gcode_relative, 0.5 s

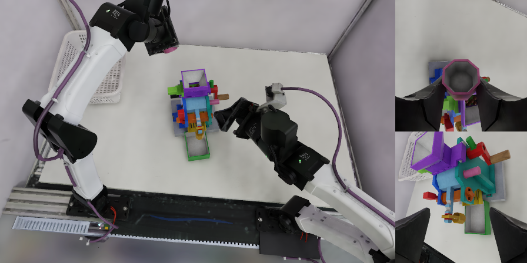R 248 -88 229, 83 47 -31, 21 -77 -60, 85. L 425 105 315, 73 -13 -67, 18 -91 37, 40. Camera -122 -14 829, 46 2 -89, 7 -100 1

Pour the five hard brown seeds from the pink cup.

T1 G91 G1 X0.0 Y0.0 Z0.0 A0.0 B0.0 C0.0 S85.4
T2 G91 G1 X44.9 Y40.3 Z-23.2 A7.0 B-7.1 C4.8 S0.0
